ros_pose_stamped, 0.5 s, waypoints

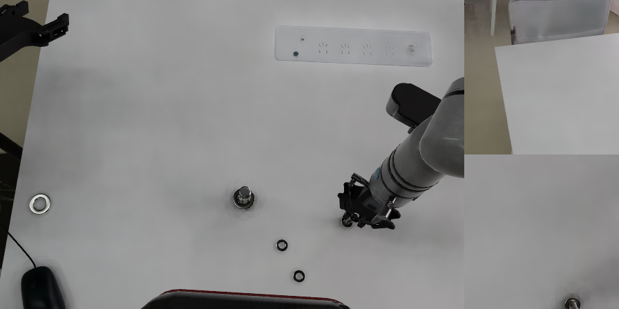R 247 -179 76, -11 6 -99, -51 -86 0, 18. L 524 317 163, 78 -23 -58, -29 -96 0, 62. Camera 125 8 801, 28 1 -96, 4 -100 0
right_pose: {position: {x: 0.2471, y: -0.1790, z: 0.0761}, orientation: {x: -0.963, y: 0.263, z: 0.061, w: 0.016}}
right_gripper: {position: 0.0180}
left_pose: {position: {x: 0.5245, y: 0.3170, z: 0.1635}, orientation: {x: 0.879, y: -0.129, z: 0.455, w: 0.066}}
left_gripper: {position: 0.0620}

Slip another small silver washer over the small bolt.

right_pose: {position: {x: 0.2464, y: -0.1796, z: 0.0698}, orientation: {x: -0.963, y: 0.263, z: 0.061, w: 0.016}}
right_gripper: {position: 0.0139}
